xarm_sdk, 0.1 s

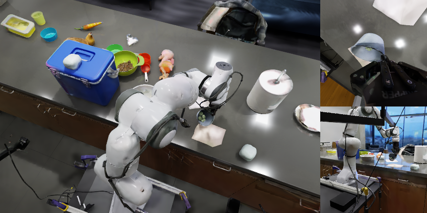R 501 -294 109, -10 -8 -99, 81 -59 -3, 5. Camera -138 -203 1141, 49 16 -86, 32 -95 0
arm.set_servo_cartesian([500.8, -293.6, 109.4, -178.0, 7.4, 54.0])
arm.set_gripper_position(53)

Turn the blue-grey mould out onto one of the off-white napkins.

arm.set_servo_cartesian([495.2, -314.3, 117.5, -184.5, -4.2, 60.8])
arm.set_gripper_position(0)
